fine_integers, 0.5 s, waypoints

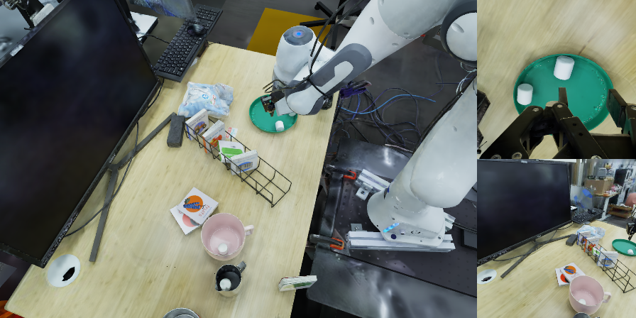R 413 -212 132, 7 -12 -99, 83 56 -1, 47. Camera 319 494 972, 17 -49 -85, -95 -32 0
41254,-21165,13206,14136,26722,-1145,4686

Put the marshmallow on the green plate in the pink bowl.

40454,-23810,5130,16742,25168,-1207,4722
